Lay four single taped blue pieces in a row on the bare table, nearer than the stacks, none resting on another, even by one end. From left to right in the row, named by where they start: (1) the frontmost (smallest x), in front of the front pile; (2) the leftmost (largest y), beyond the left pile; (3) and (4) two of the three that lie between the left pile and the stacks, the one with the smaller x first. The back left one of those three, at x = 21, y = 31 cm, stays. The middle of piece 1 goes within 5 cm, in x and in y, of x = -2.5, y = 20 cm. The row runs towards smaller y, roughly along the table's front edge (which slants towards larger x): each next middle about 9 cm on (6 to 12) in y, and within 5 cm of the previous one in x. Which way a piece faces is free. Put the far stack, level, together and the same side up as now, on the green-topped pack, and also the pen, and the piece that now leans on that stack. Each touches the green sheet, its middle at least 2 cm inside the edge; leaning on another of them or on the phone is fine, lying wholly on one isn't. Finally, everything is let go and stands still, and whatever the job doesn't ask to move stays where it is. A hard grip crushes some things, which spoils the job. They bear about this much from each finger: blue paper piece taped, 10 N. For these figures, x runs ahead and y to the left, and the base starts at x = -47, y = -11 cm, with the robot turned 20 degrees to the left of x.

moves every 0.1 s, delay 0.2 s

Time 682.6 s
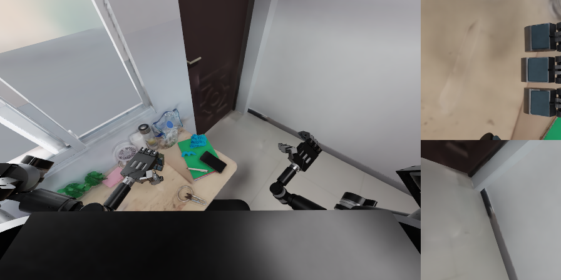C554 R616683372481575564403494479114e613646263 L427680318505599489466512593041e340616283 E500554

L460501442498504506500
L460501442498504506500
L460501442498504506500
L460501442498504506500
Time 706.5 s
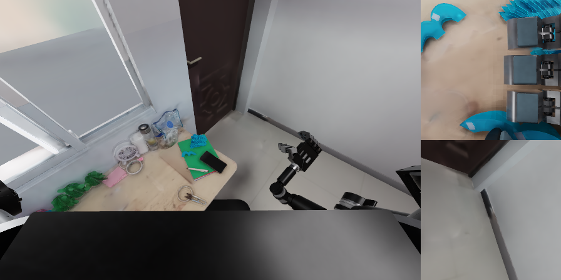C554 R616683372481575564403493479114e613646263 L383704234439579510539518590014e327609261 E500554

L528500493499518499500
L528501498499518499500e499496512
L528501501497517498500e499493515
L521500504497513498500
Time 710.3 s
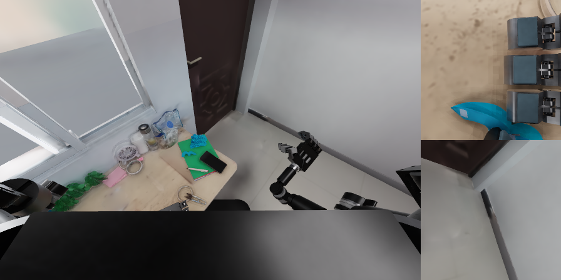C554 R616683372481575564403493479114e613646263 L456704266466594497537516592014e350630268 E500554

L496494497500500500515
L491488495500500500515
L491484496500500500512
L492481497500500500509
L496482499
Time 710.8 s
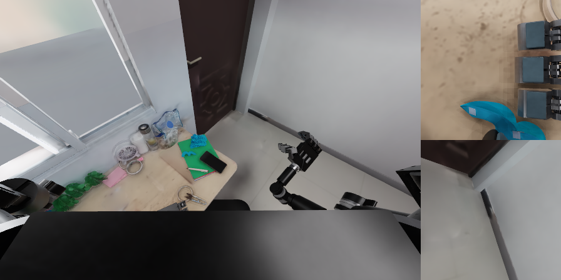C554 R616683372481575564403493479114e613646263 L454701265466594497537516591032e348628268 E500554

L499485500
L492479497500496500515
L484473495500492500514
L468483488501483499500
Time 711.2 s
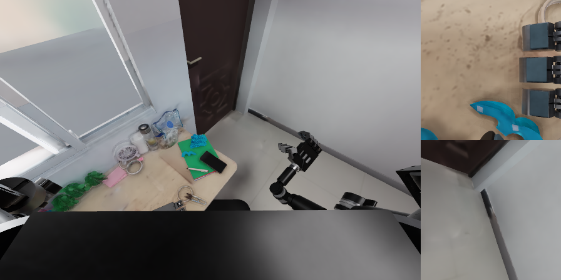C554 R616683372481575564403493479114e613646263 L452693264466594497536516592043e345626267 E500554

L453493483502476499500
L443495479502472500500e491494457
L438496479502469500500e495494456
L437496477502468499500
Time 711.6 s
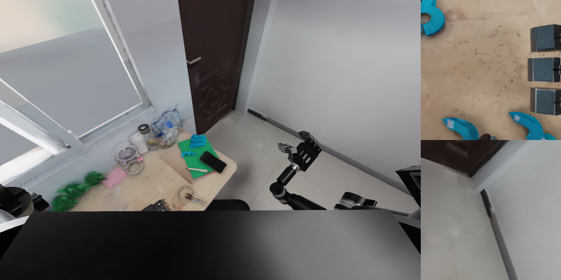C554 R616683372481575564403493478114e613646263 L436687259469594489508514599050e340623255 E500554

L437496477502468499500
L437496477502469500500
L437496477502469500500
L436497477502468500500
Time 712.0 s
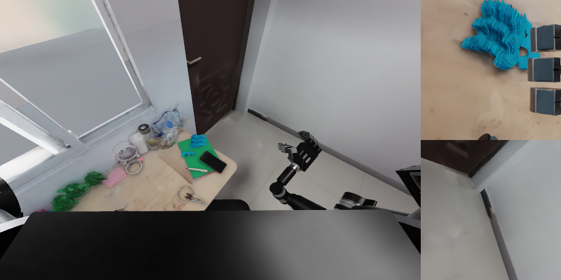C554 R616683372481575564403493478114e613646263 L405685248480595477456512589050e339619235 E500554

L436497478502468500500
L437497477501468500500
L436497477501468500500e496481476
L436497477501469501500e493477478
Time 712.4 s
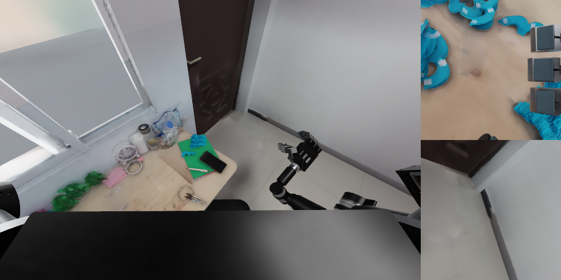C554 R616683372481575564403493478114e613646263 L378684238495596474419511558050e340614223 E500554

L435496476501469501500
L445497480501473501500
L453498483500477501500e489480492
L468499489500485500500e491479489
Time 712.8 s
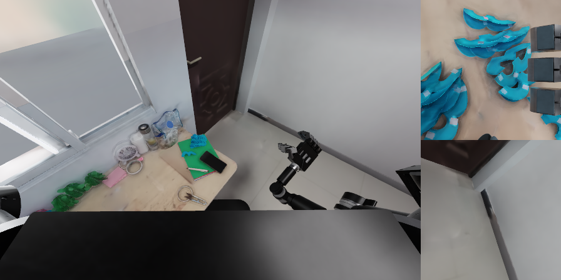C554 R616683372481575564403493478114e613646263 L352682229506597477402510516050e337607216 E500554

L480499492499492501500
L492499496500496500500
hold
hold
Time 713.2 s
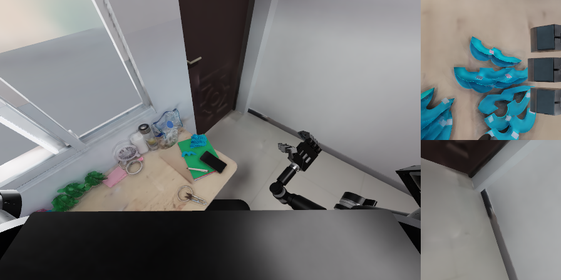C554 R616683372481575564403493478114e613646263 L343682226509597479401510501050e335602214 E500554

hold
L499503495501499499506
L498505489502498498506
L495511476504496496500
L494516466506495493500e515489471
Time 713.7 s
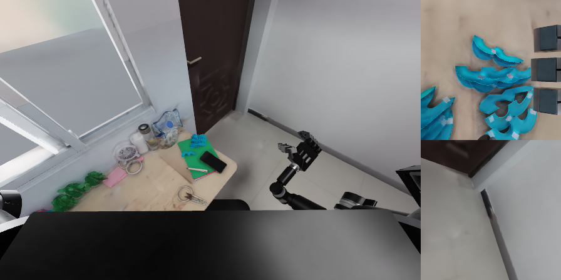C554 R616683372481575564403493478114e613646263 L343683224512597481401512499056e336601212 E500554

L494516464505494493500e517490472
L494516466504494494500
L496516478502497496500
L498516489501499499500
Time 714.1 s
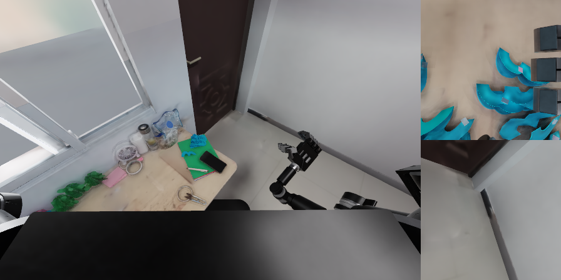C554 R616683372481575564403493478114e613646263 L341690210524597492403524493056e342599203 E500554

L500514496
L500512499
L500507500
hold
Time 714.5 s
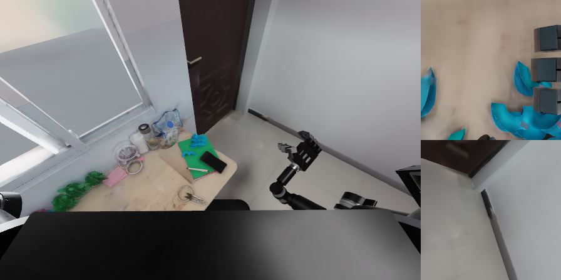C554 R616683372481575564403493478114e613646263 L340696207525597493403524492056e346601200 E500554

L496500495
L491500491
L489500489
L489500488
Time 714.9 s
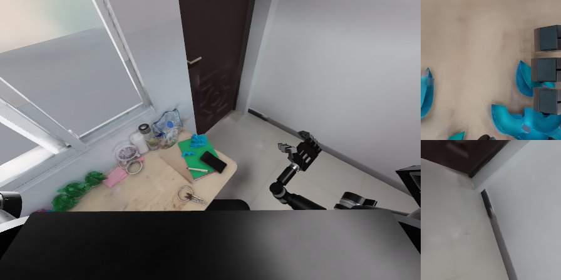C554 R616683372481575564403493478114e613646263 L339696206526596494404525492056e347602200 E500554

L494500493
L498500498
hold
hold
